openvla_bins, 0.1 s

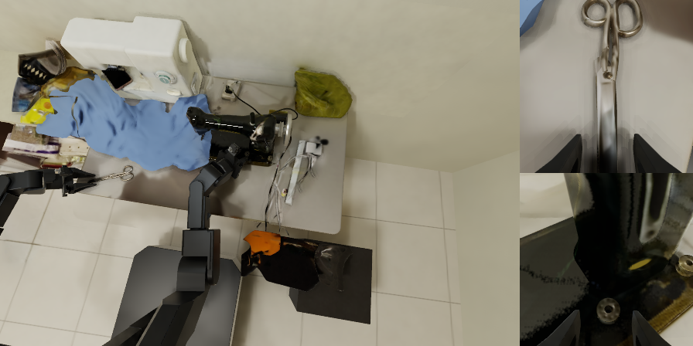R -66 -71 904, 57 -48 67, 75 64 -18, 36. L -653 28 911, 70 -2 71, 28 93 -26, 36. Camera 891, 0 -27 -96

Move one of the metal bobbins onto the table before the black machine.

127 128 128 128 128 128 89 128 128 128 128 128 128 92
